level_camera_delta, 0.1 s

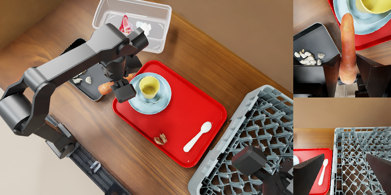R 311 468 -9, 48 64 60, 77 1 -63, 86. L -105 621 254, -14 99 -3, 47 4 -88, 26. Camera 762, 1 95 31, 100 -1 0

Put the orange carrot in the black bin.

R500500500 L450530537493471505474
